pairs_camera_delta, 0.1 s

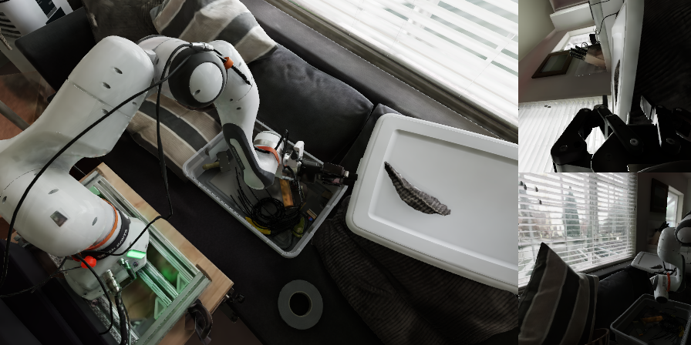R 290 24 862, 93 20 -29, 21 35 91, 56. Camera 1119, 0 -45 -89

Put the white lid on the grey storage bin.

position x=+32 y=+5 z=-6 rotation rx=-0.1 ry=+0.4 rz=-0.3 grip=-1
